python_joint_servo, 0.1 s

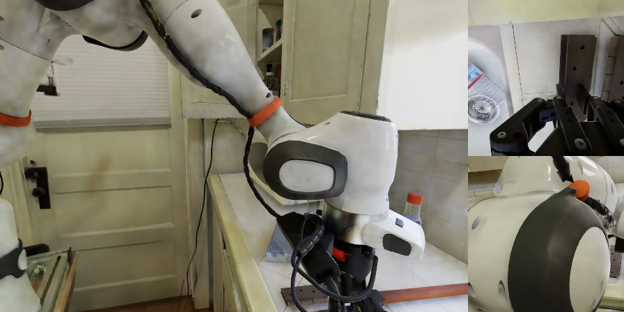R joints -20 32 -11 -109 15 141 -21, 549 -309 18, 3 5 -100, 34 94 6, 24. Camera 236 -530 366, 44 88 -19, 89 -45 0
arm.servo_j([-0.348, 0.555, -0.186, -1.898, 0.269, 2.455, -0.375])
arm.gripper.move(0.024)

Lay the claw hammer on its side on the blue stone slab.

arm.servo_j([-0.327, 0.565, -0.211, -1.915, 0.233, 2.480, -0.357])
